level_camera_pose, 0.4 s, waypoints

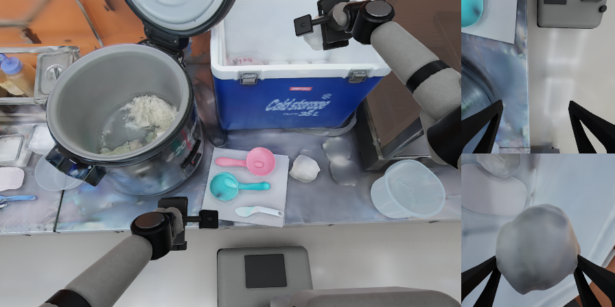R 273 557 624, 0 86 51, -19 -51 84, 79. L -133 719 102, -1 100 0, 4 0 -100, 78. Camera 900, 1 92 40, 100 -1 0
R568639406500586551481449584079 L467680276499600500504500400078

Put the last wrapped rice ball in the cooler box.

R567628395499589546479454586089 L467680276499600500504500400080
